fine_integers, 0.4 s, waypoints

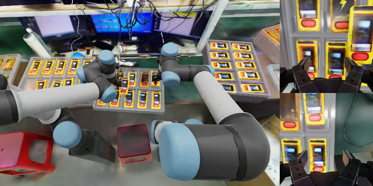R 315 -187 142, 0 0 -100, -9 -100 0, 68. L 322 135 103, 0 9 -100, -9 -99 -9, 68. Camera -171 -40 925, 48 -1 -88, -3 -100 0
31523,-18733,14231,31342,-1394,-13,6811,32161,13534,10299,-30453,1403,13,6809

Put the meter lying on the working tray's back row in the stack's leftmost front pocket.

31564,-18794,14257,31347,-1476,-101,6804,36046,5847,10122,-31407,1450,49,6804
